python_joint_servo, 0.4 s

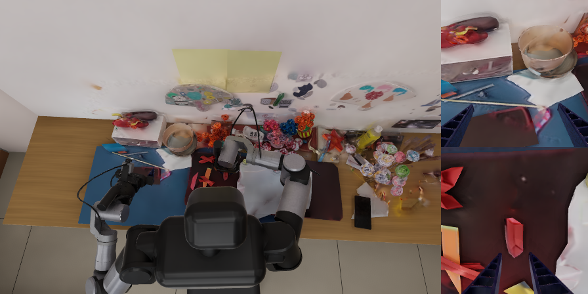R joints -75 -39 73 -93 -77 78 -12, 344 -62 43, 1 6 -100, -13 -99 -6, 34. L joints 24 35 27 -142 55 58 97, 349 325 180, 80 -20 -56, -25 -97 -1, 103. Camera 7 -46 1308, 35 1 -94, -3 -100 -2
right.servo_j([-1.314, -0.680, 1.279, -1.622, -1.339, 1.354, -0.205])
right.gripper.move(0.034)
left.servo_j([0.421, 0.618, 0.477, -2.474, 0.965, 1.018, 1.692])
left.gripper.move(0.103)

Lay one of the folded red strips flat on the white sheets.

right.servo_j([-1.308, -0.667, 1.286, -1.600, -1.331, 1.344, -0.222])
